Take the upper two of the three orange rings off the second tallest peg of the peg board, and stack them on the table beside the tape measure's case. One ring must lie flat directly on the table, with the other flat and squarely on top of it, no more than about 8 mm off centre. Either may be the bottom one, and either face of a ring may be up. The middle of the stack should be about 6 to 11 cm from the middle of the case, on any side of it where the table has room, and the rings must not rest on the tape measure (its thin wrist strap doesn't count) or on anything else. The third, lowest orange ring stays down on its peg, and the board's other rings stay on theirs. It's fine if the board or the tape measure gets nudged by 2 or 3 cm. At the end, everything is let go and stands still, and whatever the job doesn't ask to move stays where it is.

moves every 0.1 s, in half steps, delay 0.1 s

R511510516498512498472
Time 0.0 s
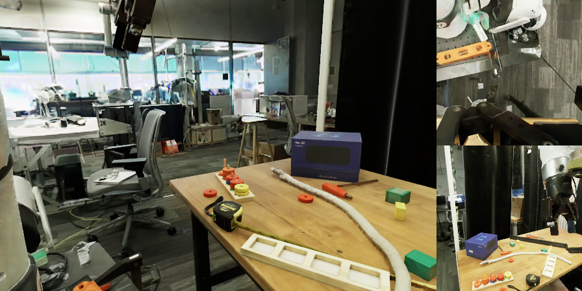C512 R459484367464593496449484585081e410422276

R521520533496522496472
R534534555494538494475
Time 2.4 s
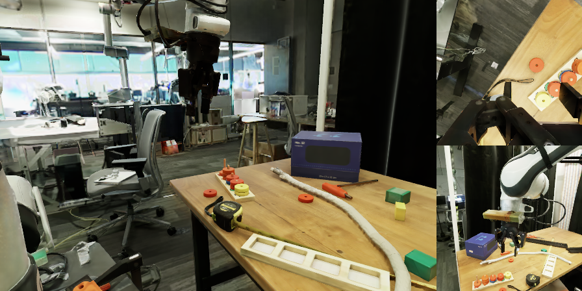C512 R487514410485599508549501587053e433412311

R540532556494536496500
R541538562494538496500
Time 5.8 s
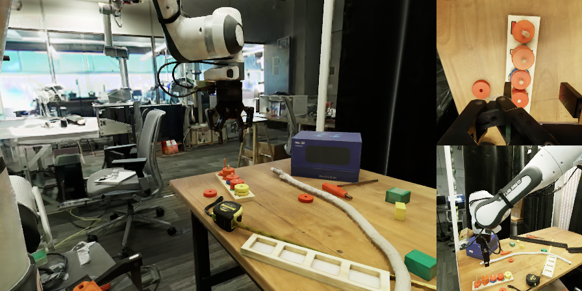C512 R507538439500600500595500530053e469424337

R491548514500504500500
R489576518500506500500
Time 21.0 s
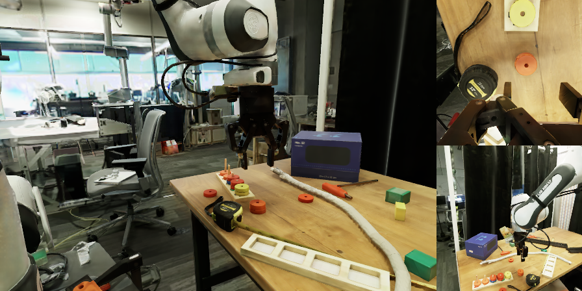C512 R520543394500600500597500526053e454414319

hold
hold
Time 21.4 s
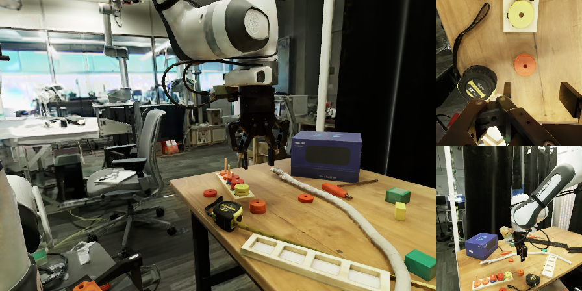C512 R521543394500600500597500526053e454414319

hold
hold
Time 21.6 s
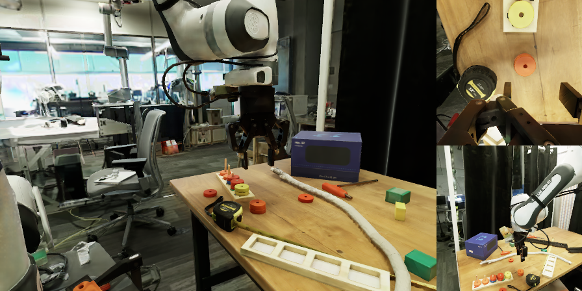C512 R521543394500600500597500526053e454414319

hold
hold
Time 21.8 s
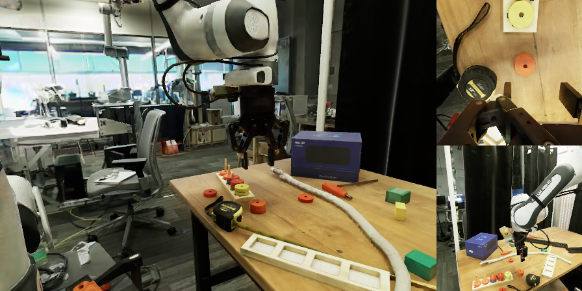C512 R521543394500600500597500526053e454414319

hold
hold
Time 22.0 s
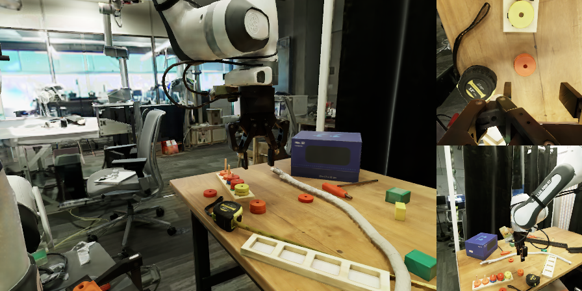C512 R521543394500600500597500526053e454414319

hold
hold
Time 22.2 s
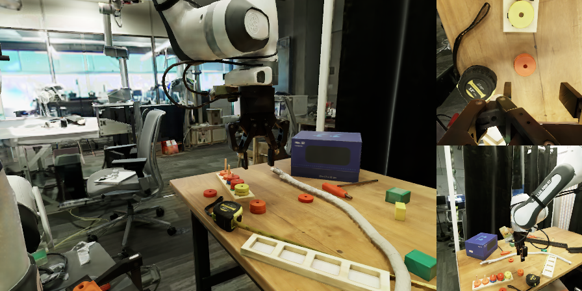C512 R521543394500600500597500526053e454414319

hold
hold
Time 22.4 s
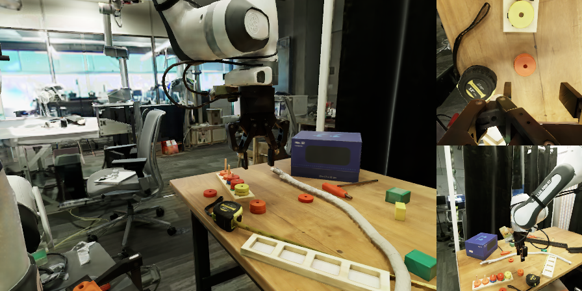C512 R521543394500600500597500526053e454414319

done
